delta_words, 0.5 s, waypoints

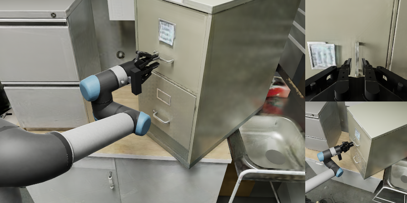R 9 441 829, 75 0 67, 0 100 0, 24. Camera 976, 0 61 79, 100 0 0

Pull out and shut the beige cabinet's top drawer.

R right 17 down 1 away 16 tipaway 0 close 1
